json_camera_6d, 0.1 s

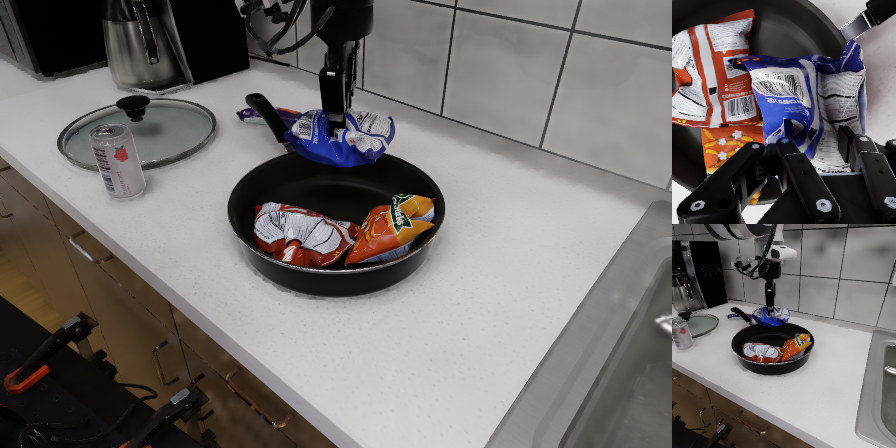R 5 -135 661, -2 81 59, 19 -57 80, 38. Camera 423, 0 -80 -60
{"arm": {"position": [0.005, -0.135, 0.661], "rotation": [-0.982, -0.122, 0.144, 0.188, -0.574, 0.797], "gripper": 0.038}}

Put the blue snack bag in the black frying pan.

{"arm": {"position": [0.002, -0.122, 0.660], "rotation": [-0.987, -0.097, 0.132, 0.164, -0.587, 0.793], "gripper": 0.038}}
